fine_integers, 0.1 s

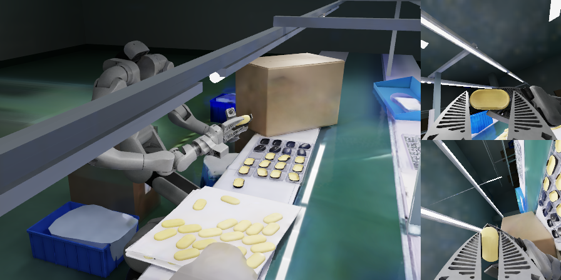R 484 16 245, 52 81 28, -10 38 -92, 35. L 477 37 253, 37 -79 48, -82 -52 -23, 90. Camera 971 -1660 803, -33 88 -34, 94 35 0
48436,1630,24520,-11736,5440,-2335,3505,47709,3721,25284,10030,-8424,20132,9016

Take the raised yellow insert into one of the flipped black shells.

48432,1626,24503,-11727,5444,-2326,2502,47831,3870,25194,10081,-8513,20125,6916
